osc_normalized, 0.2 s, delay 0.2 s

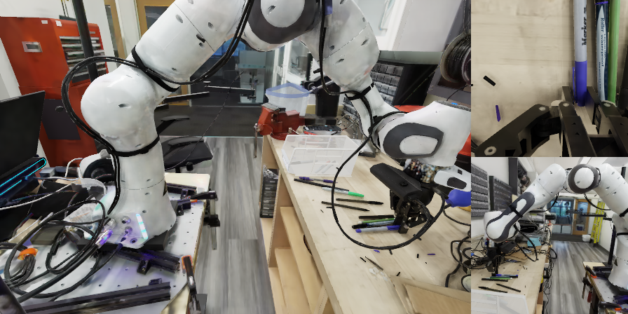R 698 -12 13, 1 0 -100, -2 100 0, 20. Camera 209 -485 469, 3 89 -45, 100 -2 2

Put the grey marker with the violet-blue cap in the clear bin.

[-0.003, 0.000, 0.000, 0.000, 0.000, 0.000, 0.56]
